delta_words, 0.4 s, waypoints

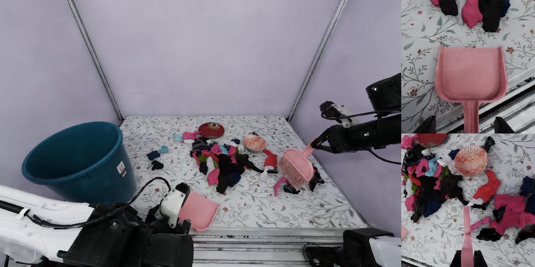R 347 314 317, -27 80 54, 96 19 20, 8. L -67 455 165, 30 75 59, 88 2 -47, 54. Camera 579, -1 64 77, 100 1 0

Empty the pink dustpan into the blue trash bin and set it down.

R right 29 up 3 near 38 tipnear 4 cw 1 tipright 8 close 8 L open 1
